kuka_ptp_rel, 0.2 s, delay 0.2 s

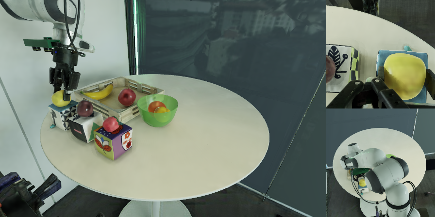R joints 16 14 6 -121 2 112 21, 426 191 108, -38 -9 -92, -5 100 -8, 57. Camera 156 -412 387, 73 48 -49, 56 -83 3

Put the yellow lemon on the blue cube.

PTP_REL {A1 -0.04, A2 -5.12, A3 0.06, A4 -1.48, A5 0.35, A6 -0.68, A7 0.21}
GRIP(88.4)
